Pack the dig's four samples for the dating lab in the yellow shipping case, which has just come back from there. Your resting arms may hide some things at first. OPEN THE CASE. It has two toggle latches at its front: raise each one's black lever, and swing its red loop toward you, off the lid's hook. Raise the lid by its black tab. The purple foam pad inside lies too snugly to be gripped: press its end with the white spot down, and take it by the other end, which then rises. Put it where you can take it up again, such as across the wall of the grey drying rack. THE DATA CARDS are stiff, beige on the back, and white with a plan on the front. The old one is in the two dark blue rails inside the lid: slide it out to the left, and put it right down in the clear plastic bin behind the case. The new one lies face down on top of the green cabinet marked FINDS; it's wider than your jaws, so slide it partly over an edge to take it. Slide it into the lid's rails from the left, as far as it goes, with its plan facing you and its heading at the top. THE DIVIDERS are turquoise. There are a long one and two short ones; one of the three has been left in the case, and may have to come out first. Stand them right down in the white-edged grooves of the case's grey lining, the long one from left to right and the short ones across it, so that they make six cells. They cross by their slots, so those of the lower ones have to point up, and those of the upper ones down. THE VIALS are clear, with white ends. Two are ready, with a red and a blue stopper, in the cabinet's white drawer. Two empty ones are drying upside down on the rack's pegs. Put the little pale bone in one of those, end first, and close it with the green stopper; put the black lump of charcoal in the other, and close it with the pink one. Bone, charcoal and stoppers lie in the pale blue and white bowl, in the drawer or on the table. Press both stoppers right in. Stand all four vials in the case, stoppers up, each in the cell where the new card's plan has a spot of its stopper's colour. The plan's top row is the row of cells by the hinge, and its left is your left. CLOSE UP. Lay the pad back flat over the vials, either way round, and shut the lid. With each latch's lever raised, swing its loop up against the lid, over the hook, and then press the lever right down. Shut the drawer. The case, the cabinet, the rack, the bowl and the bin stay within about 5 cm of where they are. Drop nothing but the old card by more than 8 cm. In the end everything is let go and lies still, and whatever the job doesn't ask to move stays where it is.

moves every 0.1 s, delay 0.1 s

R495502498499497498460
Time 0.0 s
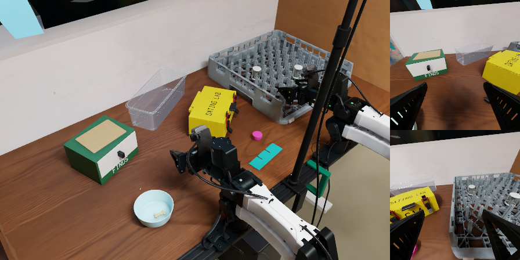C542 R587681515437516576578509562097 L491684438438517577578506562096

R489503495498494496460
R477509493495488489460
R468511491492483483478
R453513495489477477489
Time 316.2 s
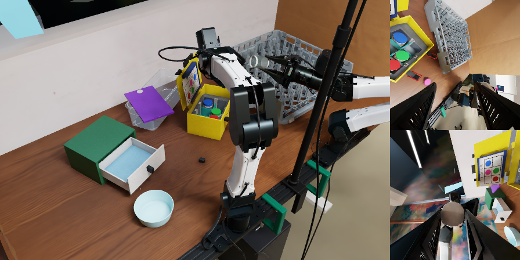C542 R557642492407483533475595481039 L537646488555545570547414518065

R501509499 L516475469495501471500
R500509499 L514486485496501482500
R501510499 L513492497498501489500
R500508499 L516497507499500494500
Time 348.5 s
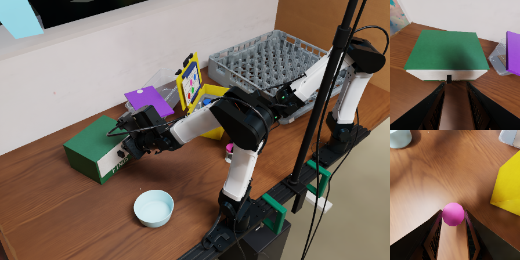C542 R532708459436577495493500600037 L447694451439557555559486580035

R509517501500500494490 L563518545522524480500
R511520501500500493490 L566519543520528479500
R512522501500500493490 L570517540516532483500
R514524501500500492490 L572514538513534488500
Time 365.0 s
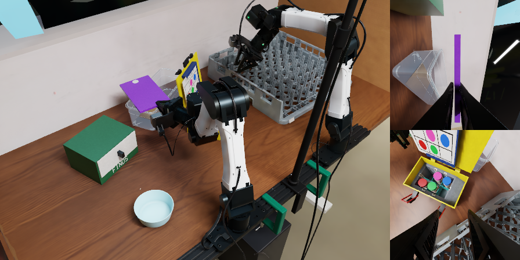C542 R542673534443582496491498600048 L464679491423501564495400495008

L516441480515502504500
L524450477510504506500
L533459478504506509500
L540461480500508513500
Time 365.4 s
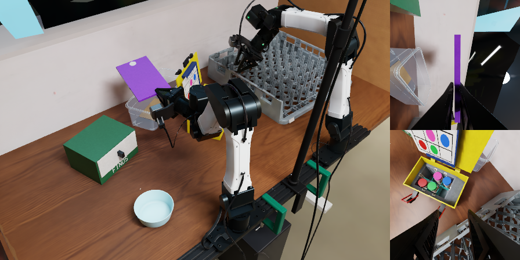C542 R542673534443582496491498600048 L469663485424490564499401483008

L548465483496512517500
L551468485493514520500
L552473492489519522500
L552477498487524524500
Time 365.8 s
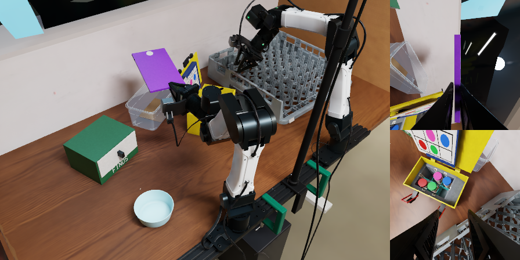C542 R542673534443582496491498600048 L483654480436483575514402489008

L551484502486528523500
L553490504486532522500
L553499504485533519500
L551505503485534516500
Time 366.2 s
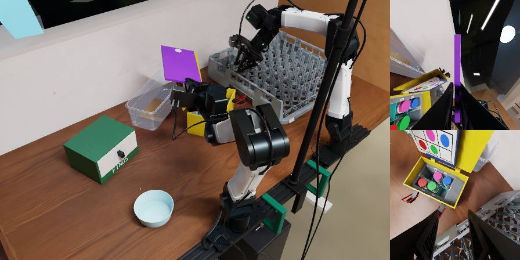C542 R542673534443582496491498600048 L497653482463489592531405501008

L547516500485531511500
L545521498485529508500
L536521500489523506500
L526521503491517505500
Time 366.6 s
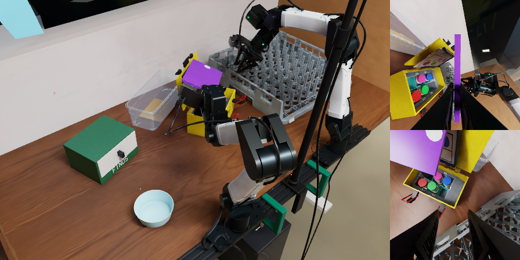C542 R542673534443582496491498600048 L509663483491509599539409512008

L516520508494511505500
L510519512495507505500
L506511515498505507500
L503504517500504508500
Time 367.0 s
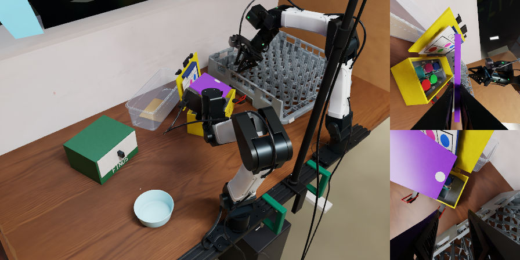C542 R542673534443582496491498600048 L512674485499520598543411519008

L503496519503504508500
L503493519504503507500
L503490513504502505500
L503488508504502504500
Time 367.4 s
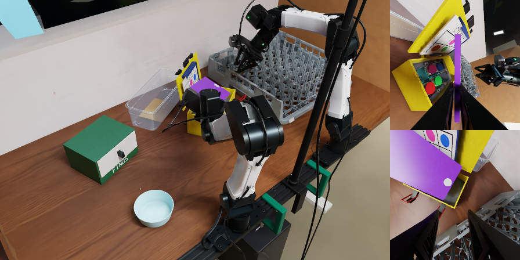C542 R542673534443582496491498600048 L512678490501522597548414519008

L502484505505501503500
L502483505505501503500
L502484505505501502500
L502484505505501502500
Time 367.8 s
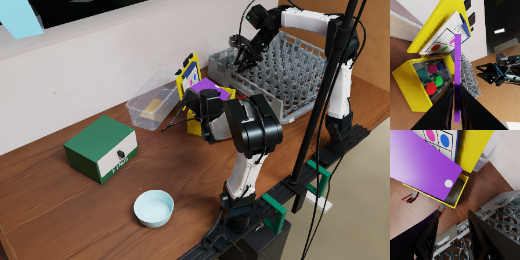C542 R542673534443582496491498600048 L512677490500521598549415518008

L503487504504501501500
L502492502
L501495500
L500496500
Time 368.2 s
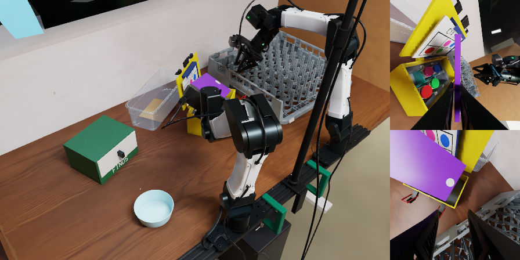C542 R542673534443582496491498600048 L512675491501519598550415516008

L501496500
L501497500
L500497500
L500497499
L500497499
L500498500
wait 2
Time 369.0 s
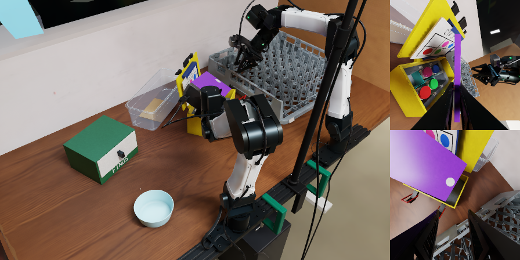C542 R542673534443582496491498600048 L513674491501518598550415515008

hold
L500506502
L499511503
L499518504497501499500
L500528504495501498500
L502526504495501498500
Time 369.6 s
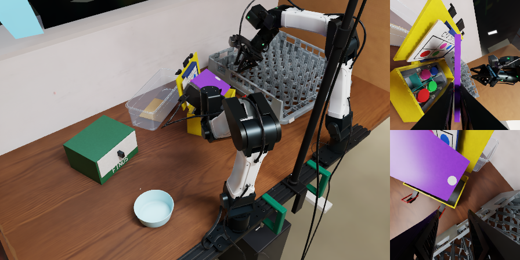C542 R542673534443582496491498600048 L512674493502515599551415512008

L503525502496501498500
L506523500496501498500
L509522499495501498500
L507522497494500498500
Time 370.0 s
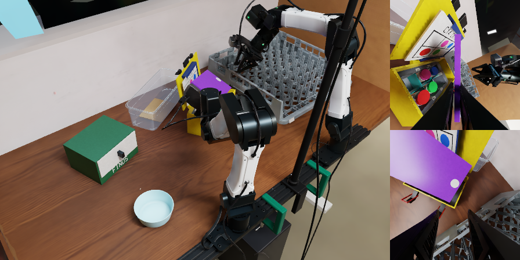C542 R542673534443582496491498600048 L514676495503514599551415511008

L503521496494499498500
L499524495493497494500
L498526496492495490500
L498529496490494486500
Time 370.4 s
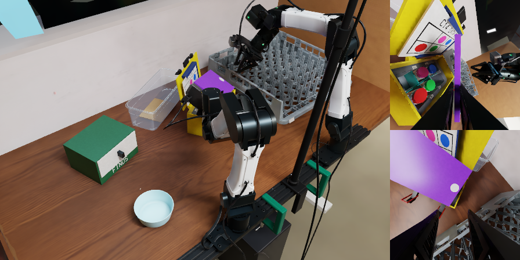C542 R542673534443582496491498600048 L515676495504514599549413510008

L497532496488493483500
L495531496488492482500
L495527497490491482500
L495525498491491482500
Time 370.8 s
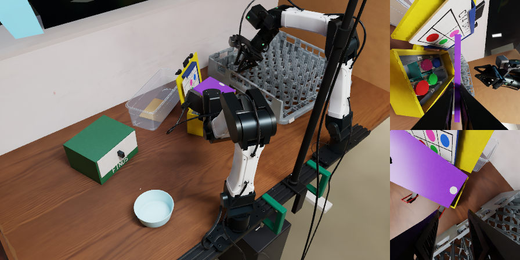C542 R542673534443582496491498600047 L515681494503522598534408520008

L495524499490491482500
L494524500491492483500
L495524501492492485500
L496526502495494489500
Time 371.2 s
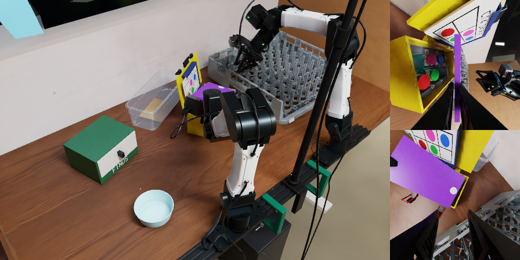C542 R542673534443582496491498600047 L515684495502527596517405526008

L496528502497495493500
L497530502497496496500
L498532499497497497500
L499534498496497497500
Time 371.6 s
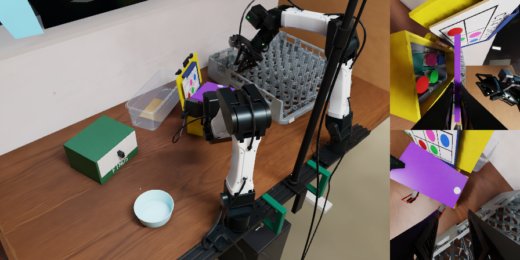C542 R542673534443582496491498600047 L514686498501522598512403522008

L499537496496497496500
L499535493494497497500
L499532491492497497500
L499527490492497498500
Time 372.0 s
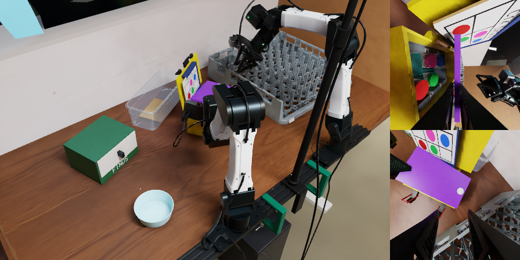C542 R542673534443582496491498600047 L514688499501519598511402519008

L499527490492498498500
L499527490492498498500
L499527490492498498500
L499526490493498499500
L499524491493498500500
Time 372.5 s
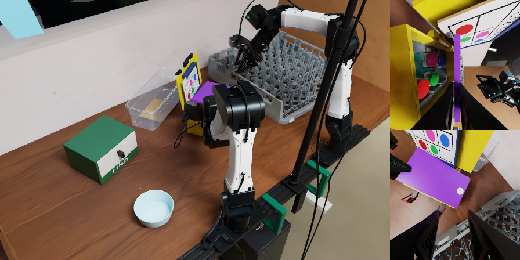C542 R542673534443582496491498600047 L514689499501519598508402519008

L499521492493499501500
L498517494494499502500
L498514495495499502500
L498512496496499502500
